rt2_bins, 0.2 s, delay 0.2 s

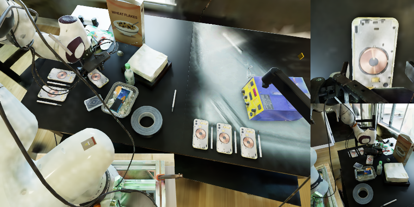R 551 125 34, -2 -1 -100, -75 66 1, 89. Camera -10 -188 809, 44 -3 -90, 0 -100 4

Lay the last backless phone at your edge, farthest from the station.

0 128 128 125 128 128 128 1
